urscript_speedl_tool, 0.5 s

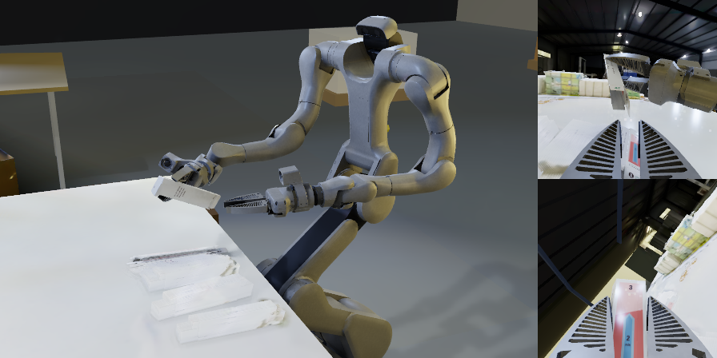R -259 574 1505, -18 -18 -97, -57 82 -4, 55. L -108 665 1598, -96 3 -27, -27 -7 96, 25. Base. Camera 816, 0 34 94, 100 0 0

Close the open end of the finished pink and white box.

speedl(in_tool([0.001, 0.002, -0.002, 0.00, 0.00, 0.01]), a=5) # right
rq_move(149) # right
speedl(in_tool([-0.005, -0.001, 0.021, 0.00, -0.07, -0.01]), a=5) # left
rq_move(201) # left
set_base([0.000, 0.000, 0.000])
